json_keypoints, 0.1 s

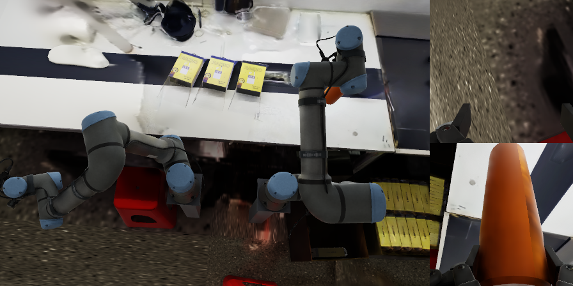R 396 -435 488, 23 -42 -88, 93 36 7, 64. L -99 943 111, 9 46 -88, 95 -31 -7, 88. Camera -328 45 1475, 37 3 -93, 8 -100 0
{"right": {"points": [368.2, -384.5, 593.2, 356.6, -450.2, 485.0, 434.6, -420.2, 490.9]}, "left": {"points": [-109.9, 887.2, 216.8, -47.8, 926.0, 107.5, -149.7, 959.8, 114.6]}}

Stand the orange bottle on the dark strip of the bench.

{"right": {"points": [457.2, -323.5, 600.5, 475.6, -378.7, 493.2, 512.1, -354.2, 496.0]}, "left": {"points": [-110.1, 887.3, 216.9, -48.1, 926.1, 107.6, -150.0, 959.8, 114.7]}}
